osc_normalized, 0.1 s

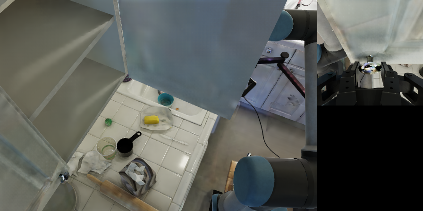R 263 -214 520, 11 63 -77, 98 -17 -1, 32. Camera 327 313 1263, 15 -50 -85, -96 -29 0

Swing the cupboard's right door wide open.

[0.000, -0.027, 0.000, 0.000, 0.000, 0.021, 0.99]
